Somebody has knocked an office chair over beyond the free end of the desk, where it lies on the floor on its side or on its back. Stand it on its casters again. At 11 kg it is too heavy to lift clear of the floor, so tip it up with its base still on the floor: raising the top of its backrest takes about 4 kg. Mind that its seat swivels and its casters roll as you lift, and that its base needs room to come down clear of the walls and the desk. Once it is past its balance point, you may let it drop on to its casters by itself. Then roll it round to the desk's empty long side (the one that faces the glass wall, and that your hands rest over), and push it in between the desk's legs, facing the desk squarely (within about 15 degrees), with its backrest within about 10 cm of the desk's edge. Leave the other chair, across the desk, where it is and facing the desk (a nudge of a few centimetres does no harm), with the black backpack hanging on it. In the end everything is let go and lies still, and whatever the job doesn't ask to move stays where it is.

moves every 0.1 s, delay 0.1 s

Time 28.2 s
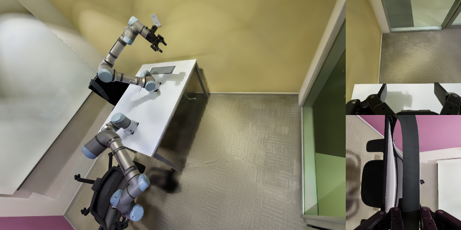C547 R290719265410543512459410513027 L424636541545587480458502409088

R518486500
R520484499499499498490
R521484499
R521483499499499498490
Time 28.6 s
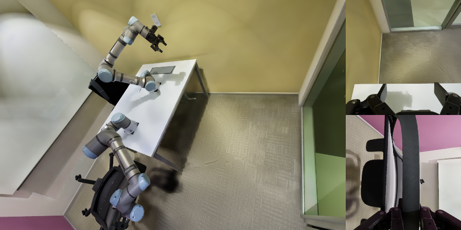C547 R294716265411544511458410514027 L424636541545587480458502409088

R521483499500499497490
R521482499
R517486500
R514485501500499498490
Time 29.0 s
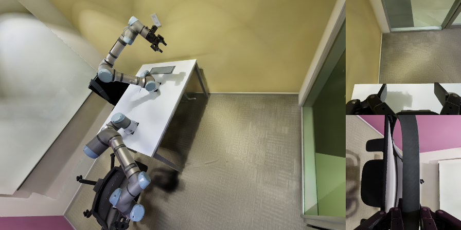C547 R298712265412546511456411514027 L424636541545587480458502409088

R512483501499500498490
R511481502499500497490
R511477502499500497490
R511474502499499496490
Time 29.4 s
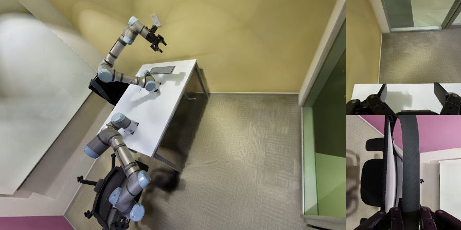C547 R301710265412547511455412514027 L424636541545587480458502409088

R511472502499499496490
R511472502499499496490
R510474502499499496490
R505475503499500496490
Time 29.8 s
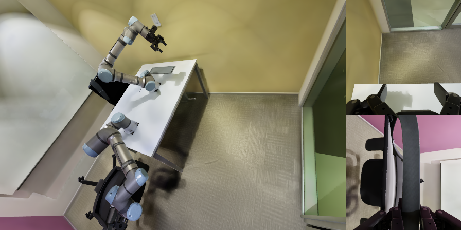C547 R303704266414549510452413514027 L424636541545587480458502409088

R500476504499500496490
R495476505499500496490
R491476505498500497490
R488477506499500497490
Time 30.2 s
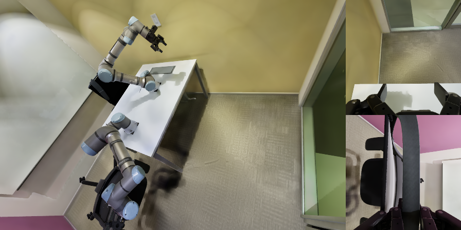C547 R303699266415552509450415514027 L424636541545587480458502409088

R487477506499500497490
R487477506499500497490
R488478506499500497490
R491483504499500497490
